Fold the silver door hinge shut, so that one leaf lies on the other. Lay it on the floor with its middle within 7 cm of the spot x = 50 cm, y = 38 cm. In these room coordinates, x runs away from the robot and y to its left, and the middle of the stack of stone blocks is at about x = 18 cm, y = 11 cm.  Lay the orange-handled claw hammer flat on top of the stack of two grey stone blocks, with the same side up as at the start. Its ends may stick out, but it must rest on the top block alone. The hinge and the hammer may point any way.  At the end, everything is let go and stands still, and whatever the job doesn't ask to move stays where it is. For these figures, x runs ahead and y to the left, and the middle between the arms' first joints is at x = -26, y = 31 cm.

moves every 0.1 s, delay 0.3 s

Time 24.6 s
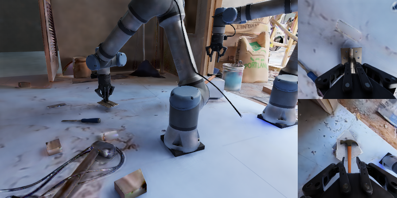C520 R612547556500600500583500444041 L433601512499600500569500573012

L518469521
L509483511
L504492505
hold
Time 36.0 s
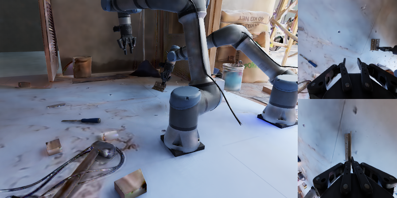C520 R529601605471592474569539560004 L466534554508599506575490566042

R498501499514500484496
R497500499514500485496
R497500499514500486496
R498501499510500490496
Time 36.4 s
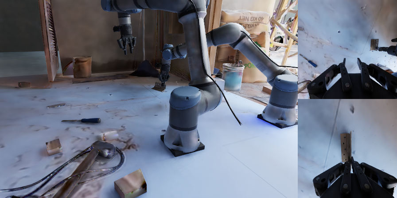C520 R529603604491599491575513565004 L466534554508599506575490566042

R499502498508500491496
R499501499508500491495
R498501498509500490496
R499501499506500493496
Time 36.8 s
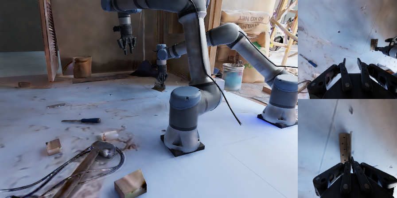C520 R528603604507600506575491565004 L466534554508599506575490566042

R499501499505500494496
R499501499505500494496
R498500499507500493496
R498500499507500493496
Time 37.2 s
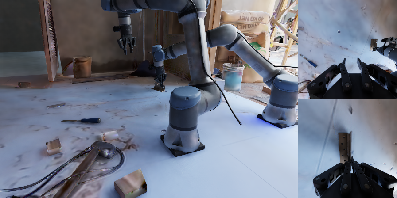C520 R528604603517597515574478564004 L466534554508599506575490566042

R499500500505500494495
R499500499505500494496
R499500499505500494496
R498500498507500493496
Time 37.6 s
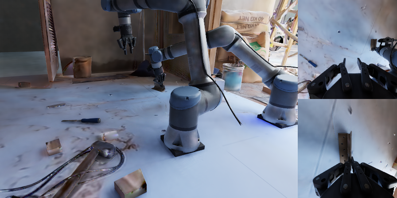C520 R527604603525594522571467562004 L466534554508599506575490566042

R499500499507500493496
R499501499505500494495
R499501500505500494496
R498501500505500493496
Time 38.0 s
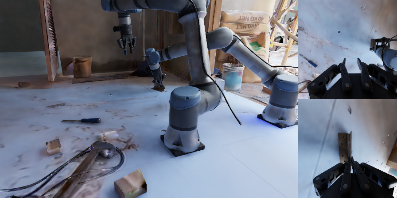C520 R527604602532590528568457559004 L466534554508599506575490566042

R499500500505500495495
hold
hold
R500498500
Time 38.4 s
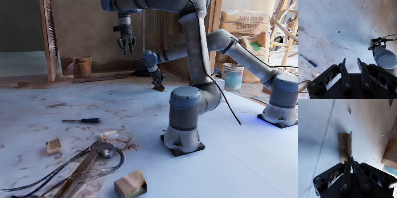C520 R526604602539585534564448556004 L466534554508599506575490566042

R500498500
R500498500
hold
R500499500500500500514
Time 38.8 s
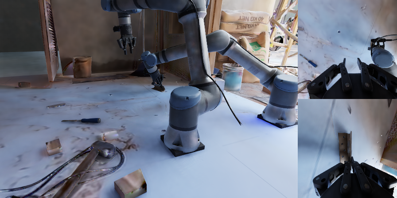C520 R526605602540585535564447556004 L466534554508599506575490566042

R499499500500500500511
R500500500500500500512
hold
R497504496
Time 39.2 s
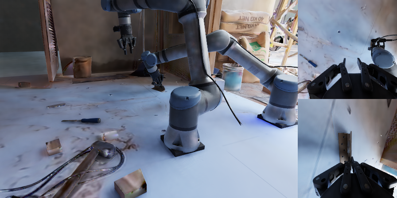C520 R526604602540585535564447555010 L466534554508599506575490566042

R492505493
R488506490
R488508489
R492506492
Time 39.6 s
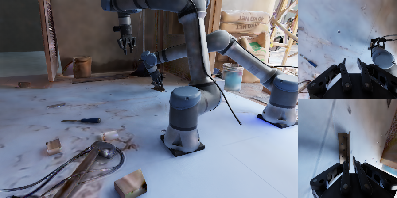C520 R526604601540585535564447555016 L466534554508599506575490566042

R493504492
R492503491
R492503492
R493493493
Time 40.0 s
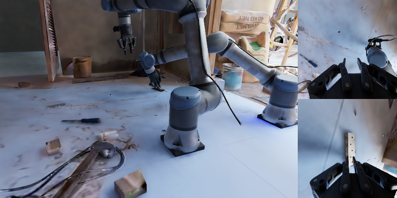C520 R522605598540585535564447555016 L466534554508599506575490566042

R494483493499500500500
R498470492495500504500
R503462493492500509500
R510456495489500512500
